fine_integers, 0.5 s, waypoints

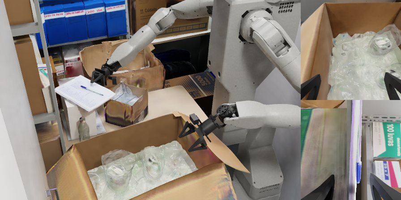R 744 -243 236, 66 75 -7, 4 5 100, 49. L 436 405 301, 86 8 -50, 9 -100 1, 89. Camera 905 1509 1391, -22 -78 -59, -96 27 0
74394,-24251,23631,7030,18707,17506,4910,43646,40497,30122,-26860,-1278,-15439,8901

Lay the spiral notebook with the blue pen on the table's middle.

74369,-24423,23652,7072,18634,17430,916,43642,40479,30110,-26868,-1267,-15436,8893
